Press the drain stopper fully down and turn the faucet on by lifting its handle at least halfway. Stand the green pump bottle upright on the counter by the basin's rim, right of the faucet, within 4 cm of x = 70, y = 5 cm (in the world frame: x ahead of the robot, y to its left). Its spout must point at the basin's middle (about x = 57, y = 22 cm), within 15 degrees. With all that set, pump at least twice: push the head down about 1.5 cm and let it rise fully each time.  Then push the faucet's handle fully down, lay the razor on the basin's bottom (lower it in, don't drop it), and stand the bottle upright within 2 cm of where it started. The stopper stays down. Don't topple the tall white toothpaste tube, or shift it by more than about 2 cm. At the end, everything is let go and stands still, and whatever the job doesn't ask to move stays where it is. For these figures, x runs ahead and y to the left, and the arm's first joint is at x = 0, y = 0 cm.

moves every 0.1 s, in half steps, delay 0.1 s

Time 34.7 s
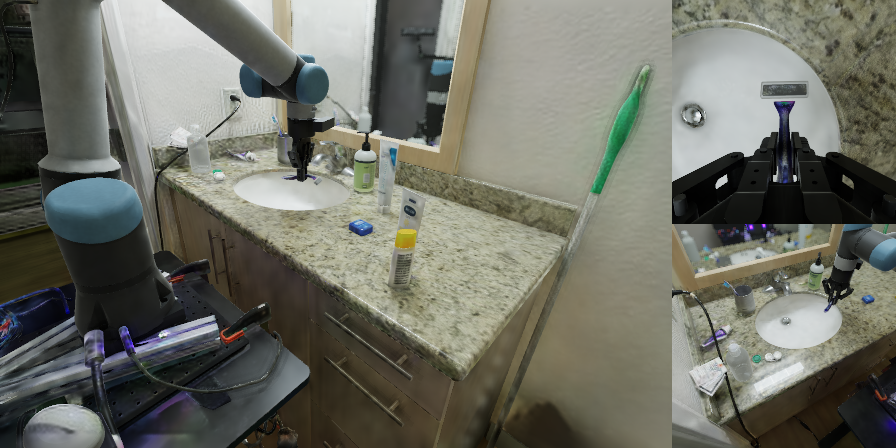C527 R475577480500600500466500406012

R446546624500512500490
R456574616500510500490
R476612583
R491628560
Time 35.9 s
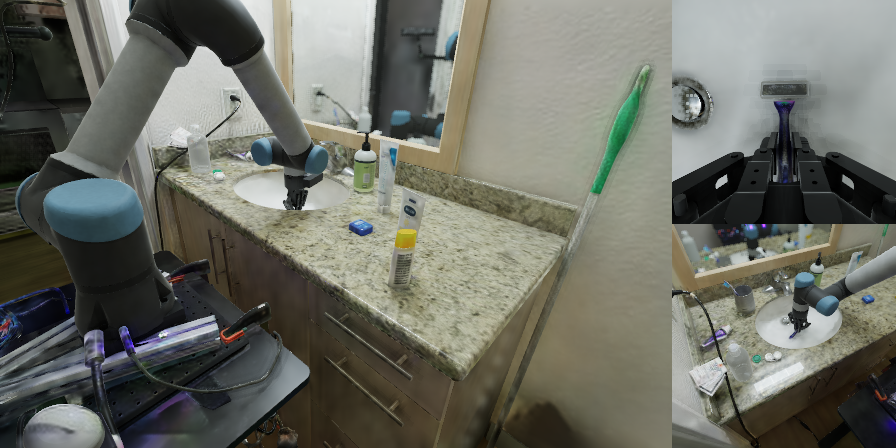C527 R468627509500600500459500409012

R499512504
R499504504
R499500504
R499500504
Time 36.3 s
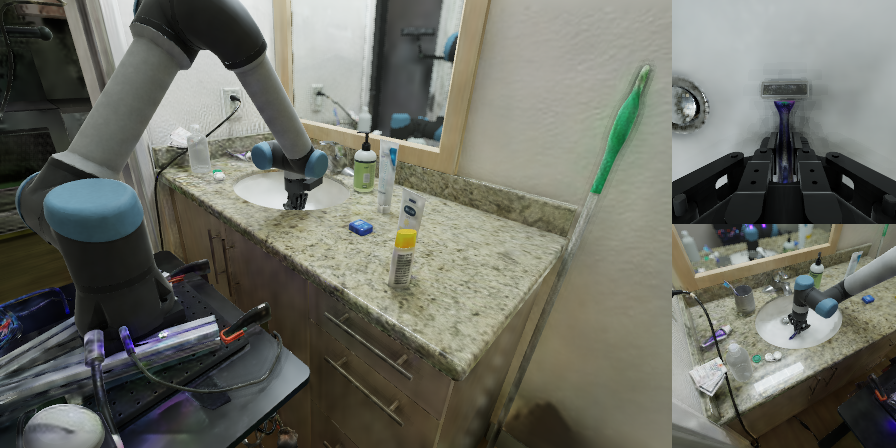C527 R468629509500600500459500409012

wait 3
R498498501500500500520
R498498501500500500520
R498482499500500500520
R499466498500500500509
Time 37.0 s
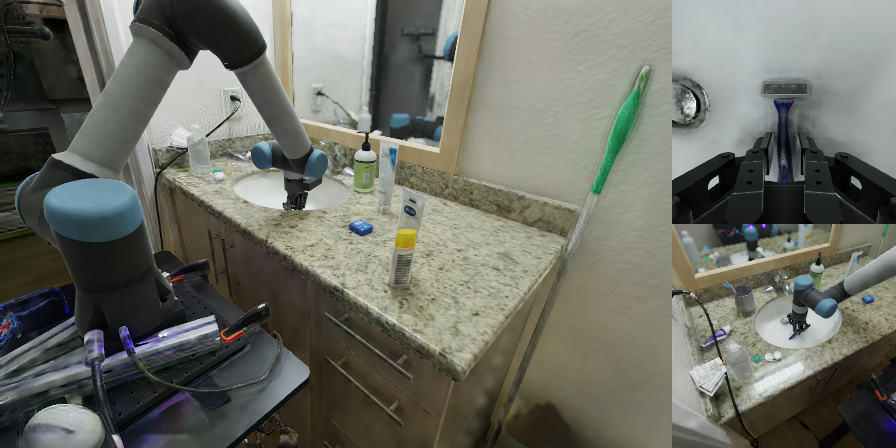C527 R468629510500600500459500409027

R499424496
R498394491
R501362490
R503352488
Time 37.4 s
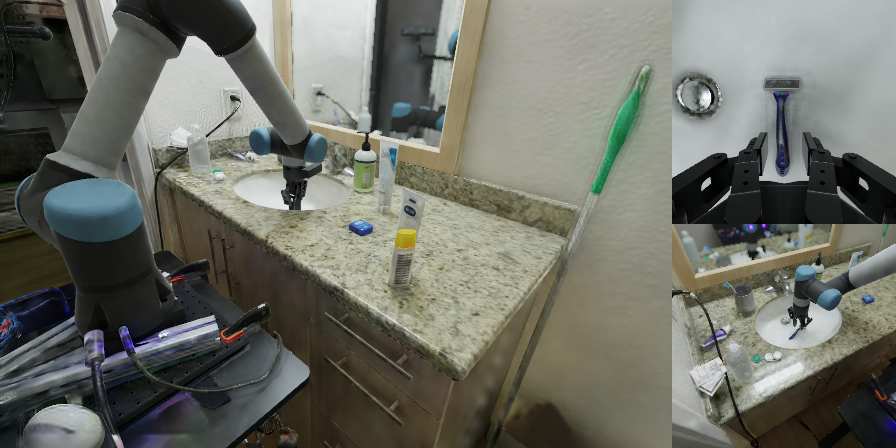C527 R467615509499600500459499409032

R506346487
R506346487
R516348488501498496500
R526348489500496494500
